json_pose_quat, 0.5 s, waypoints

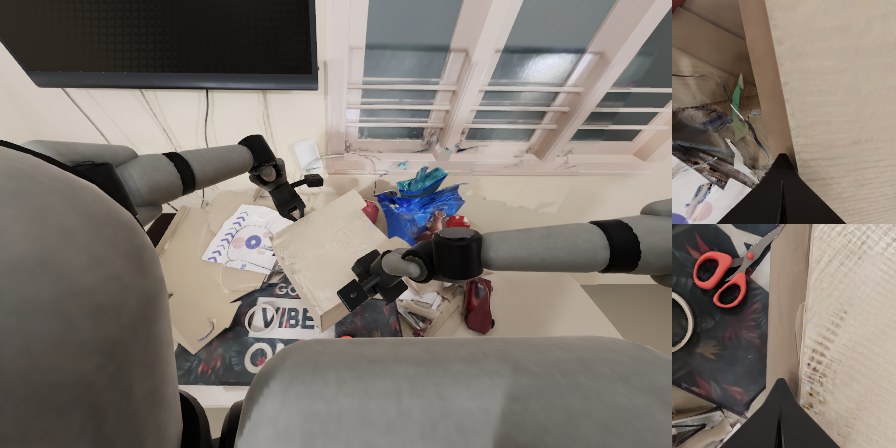R 322 -9 187, 7 34 -94, 77 58 26, 0. L 539 149 196, -5 -36 -93, -90 -38 20, 0. Base. Camera 63 61 676, 70 -2 -72, -1 -100 1
{"right": {"position": [0.322, -0.009, 0.187], "rotation": [0.044, -0.425, -0.888, -0.169], "gripper": 0.000}, "left": {"position": [0.539, 0.149, 0.196], "rotation": [0.170, 0.828, -0.529, 0.079], "gripper": 0.000}, "base": [0.000, 0.000, 0.000]}

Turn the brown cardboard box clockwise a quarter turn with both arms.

{"right": {"position": [0.299, 0.016, 0.184], "rotation": [0.022, -0.472, -0.861, -0.191]}, "left": {"position": [0.544, 0.127, 0.195], "rotation": [0.176, 0.789, -0.585, 0.067]}, "base": [0.000, 0.000, 0.001]}
